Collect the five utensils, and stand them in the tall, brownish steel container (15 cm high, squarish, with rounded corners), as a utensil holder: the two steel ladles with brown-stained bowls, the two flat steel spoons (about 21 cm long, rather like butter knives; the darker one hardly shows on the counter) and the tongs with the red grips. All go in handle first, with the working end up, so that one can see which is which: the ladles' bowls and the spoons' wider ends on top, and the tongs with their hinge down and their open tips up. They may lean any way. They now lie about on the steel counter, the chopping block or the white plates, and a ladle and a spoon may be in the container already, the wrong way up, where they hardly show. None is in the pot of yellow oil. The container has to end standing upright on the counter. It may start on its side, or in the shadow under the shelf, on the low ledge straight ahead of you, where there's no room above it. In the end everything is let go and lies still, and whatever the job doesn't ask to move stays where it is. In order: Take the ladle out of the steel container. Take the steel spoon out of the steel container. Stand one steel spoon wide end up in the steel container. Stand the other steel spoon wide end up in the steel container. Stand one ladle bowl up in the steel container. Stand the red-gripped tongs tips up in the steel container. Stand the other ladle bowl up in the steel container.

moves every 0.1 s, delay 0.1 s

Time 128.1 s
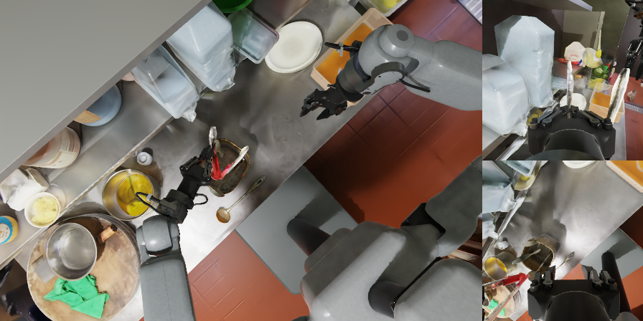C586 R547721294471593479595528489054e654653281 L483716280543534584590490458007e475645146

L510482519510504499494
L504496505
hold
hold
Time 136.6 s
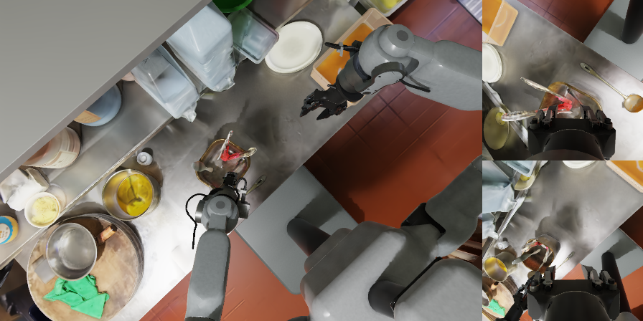C586 R547721294471593479595528489054e654653281 L495769249511594534480535409046e478642158

L504516488504515511500
L504518486504516510500
L504520486503516509500
L504521486503516509500
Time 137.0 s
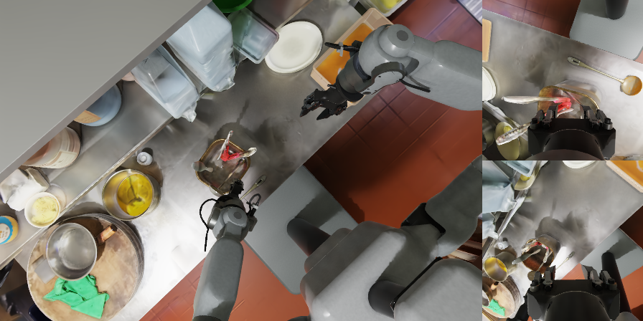C586 R547721294471593479595528489054e654653281 L495776245504592538454536419046e479641160

L504522486504516508500
L504522485504516507500
L504522485504516507500
L503521486504516507500
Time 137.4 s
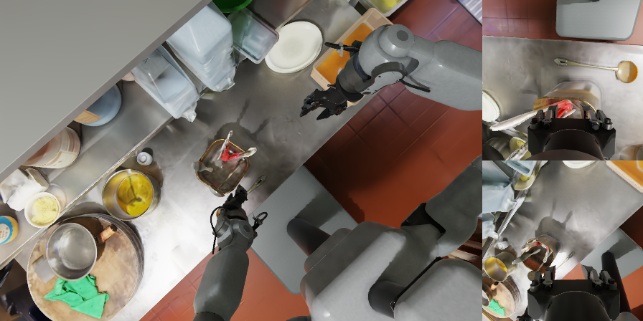C586 R547721294471593479595528489054e654653281 L496784241502590544431534436046e478643163

L503521486504516507500e500505516
L501521487504516506500e499506517
L501521486503517506500
L499520488503517506500
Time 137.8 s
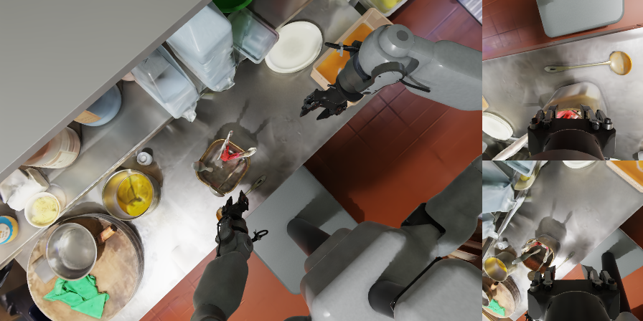C586 R547721294471593479595528489054e654653281 L496792236505587550414529458046e477646169

L500520488504517506500
L498520489504517505500
L498520489503517505500
L495519491504517505500
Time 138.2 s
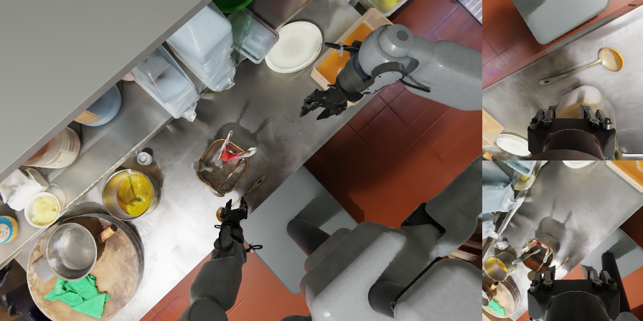C586 R547721294471593479595528489054e654653281 L495800232511584553404523484046e475651174

L496519490504517505500e487519503
L495518490503517505500e485519497
L495517492503517504500
L494517493504517504500
